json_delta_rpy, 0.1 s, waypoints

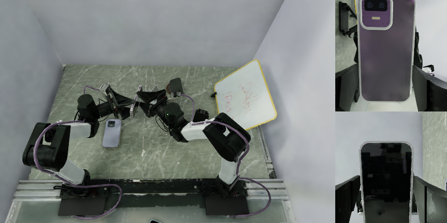R 355 69 200, 79 62 0, -1 1 -100, 76. L 315 103 201, 46 -89 -2, 1 -1 100, 76. Camera -172 -12 954, 52 -4 -85, -1 -100 4

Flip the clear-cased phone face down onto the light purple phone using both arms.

{"right": {"position": {"x": 0.2, "y": 0.2, "z": 0.5}, "rotation": {"roll": -0.6, "pitch": -0.1, "yaw": 0.0}, "grip": 1.00}, "left": {"position": {"x": 1.0, "y": 0.1, "z": 0.1}, "rotation": {"roll": 0.2, "pitch": -0.8, "yaw": 0.0}, "grip": 0.69}}
